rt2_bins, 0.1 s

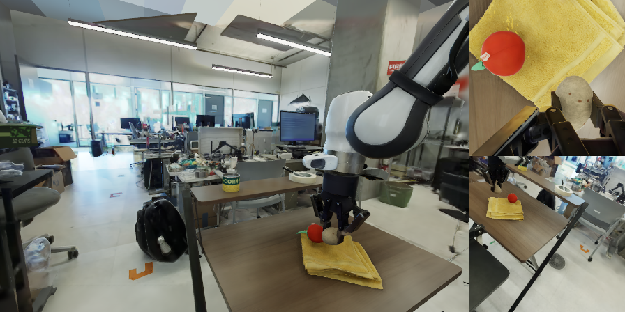R 568 101 99, -1 1 -100, -99 -12 1, 32. Camera 266 513 372, 90 -39 -17, -39 -92 3

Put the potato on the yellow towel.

0 128 128 125 128 128 128 255
